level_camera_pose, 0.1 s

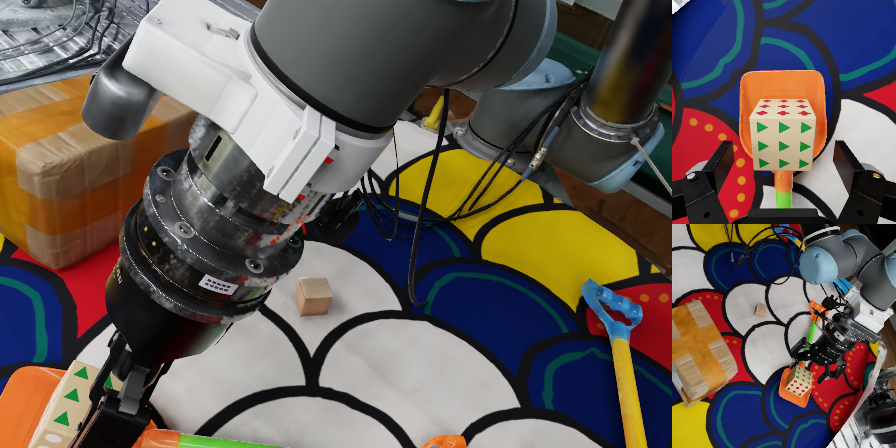R -90 379 235, -36 93 -1, 0 1 100, 88. Camera 455, 13 61 78, 98 -21 0
R478595309464593499500501600088

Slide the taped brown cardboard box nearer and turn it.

R480589309463593499500500600088
